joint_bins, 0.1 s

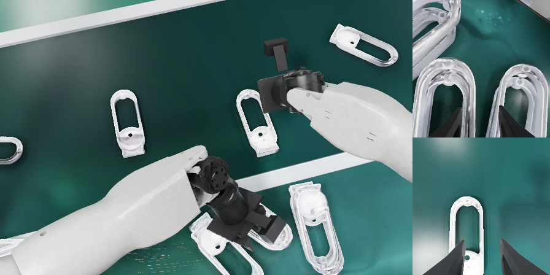R joints -40 -55 61 96 -99 -34 -46, 650 -276 114, 55 0 -84, 1 -100 0, 35. L joints 49 21 -82 -92 -2 13 74, 363 -150 76, -44 -36 -82, -64 77 1, 36. Camera 166 -3 1008, 42 -11 -90, -25 -97 0

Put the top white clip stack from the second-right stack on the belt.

128 128 128 129 127 128 127 103 128 128 128 129 128 128 129 0
